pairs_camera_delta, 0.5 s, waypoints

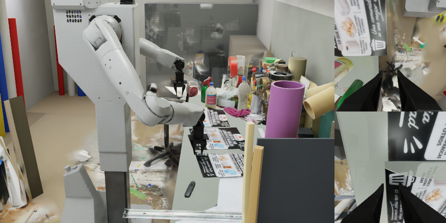R 164 216 1918, 1 94 33, 100 -4 7, 35. L 86 -122 2529, 0 94 34, -100 -1 1, 35. Base. Head 0 52. Camera 878, 0 -94 -34

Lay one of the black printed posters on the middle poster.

R: position x=-1 y=+2 z=+2 rotation rx=+0.1 ry=+0.1 rz=+0.1 grip=+1 | L: position x=+0 y=+0 z=+0 rotation rx=+0.1 ry=+0.0 rz=+0.0
